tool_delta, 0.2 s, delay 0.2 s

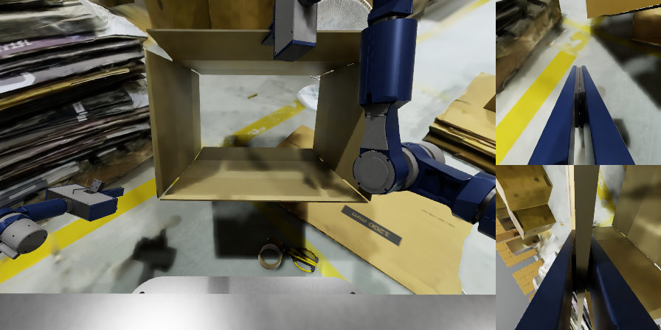R 48 220 580, -28 66 70, -1 73 -69, 4. L -420 642 443, 25 67 70, 94 1 -34, 0. Base. Camera 924, 0 75 66, 100 0 0

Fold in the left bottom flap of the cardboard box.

R500500500500500500496 L500500500500500500500 B482491500
